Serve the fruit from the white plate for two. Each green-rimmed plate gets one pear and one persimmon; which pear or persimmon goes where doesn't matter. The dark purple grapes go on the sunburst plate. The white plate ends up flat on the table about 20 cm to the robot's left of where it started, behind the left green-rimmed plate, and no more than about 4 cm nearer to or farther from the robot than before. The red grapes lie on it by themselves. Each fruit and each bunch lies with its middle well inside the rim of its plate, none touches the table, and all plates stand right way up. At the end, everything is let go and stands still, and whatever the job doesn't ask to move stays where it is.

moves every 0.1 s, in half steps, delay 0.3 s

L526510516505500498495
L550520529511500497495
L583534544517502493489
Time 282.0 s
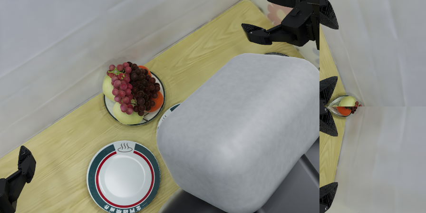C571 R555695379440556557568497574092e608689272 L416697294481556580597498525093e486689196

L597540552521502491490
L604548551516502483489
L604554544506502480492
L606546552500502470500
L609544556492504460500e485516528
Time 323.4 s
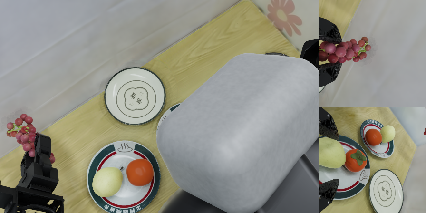C571 R528734321431569478496526597074e643659303 L428715303470556577557446562036e482679178

R438526591520476479500
R431524595520476479500
R434528590520478479500
R454526566514484482500
R465516545509488487500
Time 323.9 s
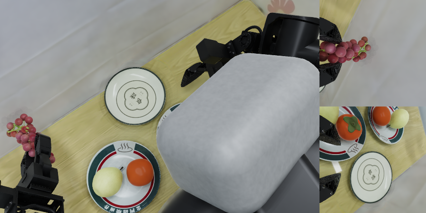C571 R514740343444580480472504596060e626667319 L428715303470556577557446562036e482679178

R486510522506494494500
R494504506
R503504499
R503506499
R504504497
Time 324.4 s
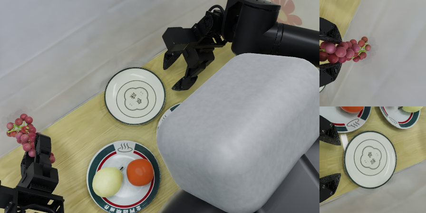C571 R507743353453586482463499593060e611669330 L428715303470556577557446562036e482679178

R504504497
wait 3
R499530502498498499500
R499560506499496497500
R494564503
R484548500
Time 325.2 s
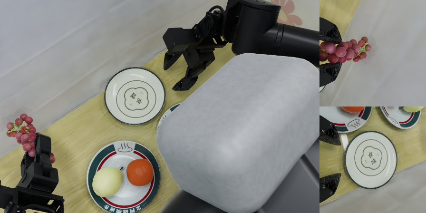C571 R507746353453586481463500593060e610670329 L428715303470556577557446562036e482679178

R470522493
R465506488
R448496479
R439498470
R429496460
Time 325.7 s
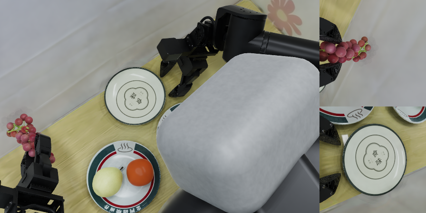C571 R503756352455587481462501592060e604674328 L428715303470556577557446562036e482679178

R429496462
R429496462
R429496462
R429496462
R429496462
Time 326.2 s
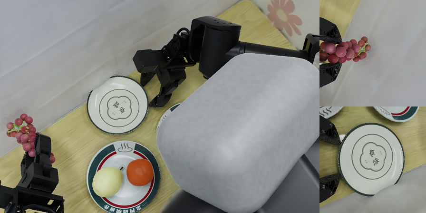C571 R488756343455587481462501593060e592677327 L428715303470556577557446562036e482679178

R431496463e436512480
R431498463e436510480
R430498461
R433496464
R451496474
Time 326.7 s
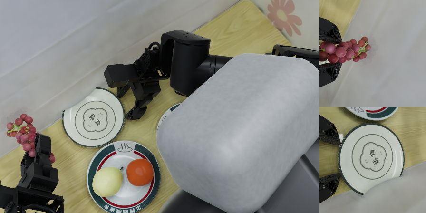C571 R471756333454587481462501593060e578680323 L428715303470556577557446562036e482679178

R466498484
R484500496
R493498501
R498496504
R498496504
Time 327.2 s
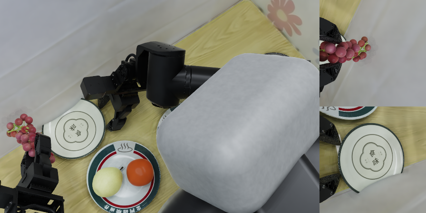C571 R460756327454587480462501592060e568681320 L428715303470556577557446562036e482679178

R497498501
R498498504
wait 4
R528488508 L515516519494504506490
R554476517498500499500 L529534538491508513490
R580458524 L549552560489512517490
R585440523 L557566567488514518490e477524542
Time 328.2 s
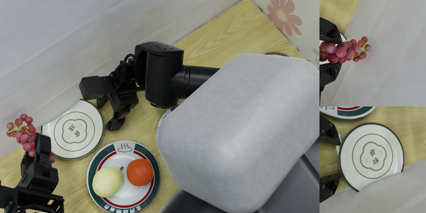C571 R461755328454587481461500592060e571680321 L428717303469557576558448563036e482680179

R584432520 L558580565491514513490e480522542
R581432518 L551592554490512510490
R561448512 L537596538494506503490
R543464509 L528592528
R522484501 L516568513
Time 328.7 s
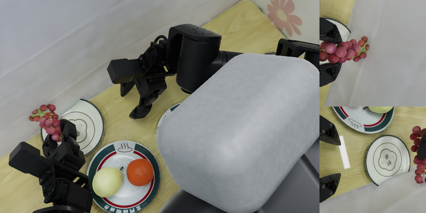C571 R482741334455587480462501592060e586678326 L438734317467560573571465561036e480685187

R509496500 L511544508
L503516506e481500501
L503506504e477496497
L502500501499502502537
L502500501500500500537
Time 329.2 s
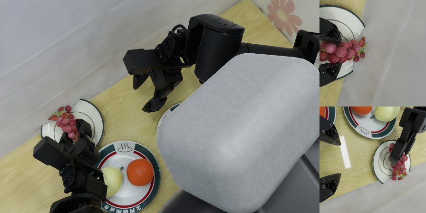C571 R487737335455587480462501592060e594676328 L441748321468560573571464561036e481687192

L499500502500500500533
L500500500500500500517
L500500500500500500505
hold
hold
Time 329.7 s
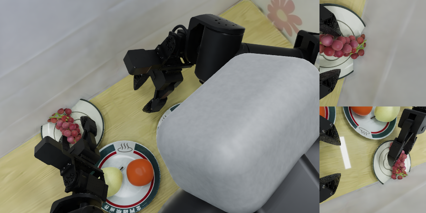C571 R488737335455587480462501592060e594676328 L441748321468560573572465560071e478687191

L508486486
L513470471
L517448459506500501500
L517434455512500502500
L515428463520500504500
L511428472526500507500
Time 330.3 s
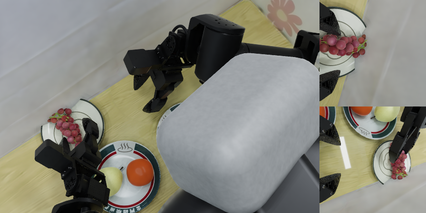C571 R488737335455587480462501592060e594676328 L444743317468559574571464560071e480684186

L507446479520500504500
L505466482514500503500
L499482493507500504500
L500496496
hold
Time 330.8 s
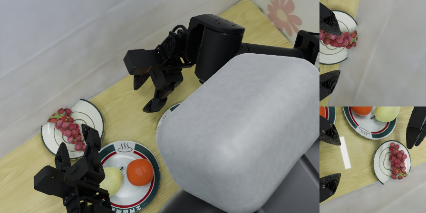C571 R488737335455587480462501592060e594676328 L446727311466543584573456552071e484677175

hold
hold
hold
hold
hold
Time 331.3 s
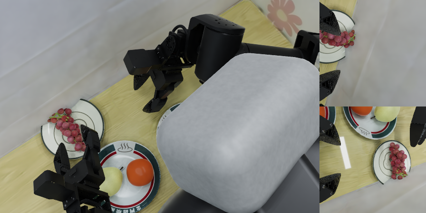C571 R488737335455587480462501592060e594676328 L446726310466542584573456552071e484676174

hold
hold
hold
hold
hold
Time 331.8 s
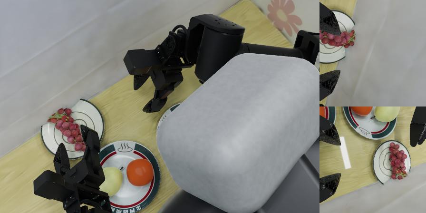C571 R488737335455587480462501592060e594676328 L446726310466542584573456552071e484676174

hold
hold
hold
hold
hold
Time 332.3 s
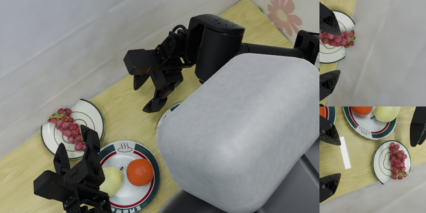C571 R488737335455587480462501592060e594676328 L446726310466542584573456552071e484676173

done
